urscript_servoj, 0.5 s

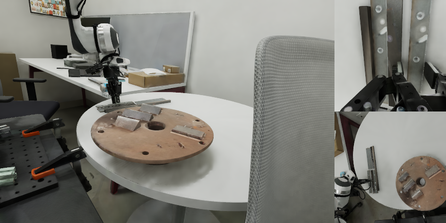R joints 25 39 15 -111 -35 136 62, 466 328 18, 3 -27 -96, -5 96 -27, 33. Camera 150 -499 298, 57 75 -34, 81 -58 9
servoj([0.4308, 0.6868, 0.2544, -1.9345, -0.6121, 2.3664, 1.0846])
rq_move(155)

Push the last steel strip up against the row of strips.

servoj([0.4209, 0.6645, 0.2493, -1.9720, -0.6079, 2.3797, 1.0694])
rq_move(156)
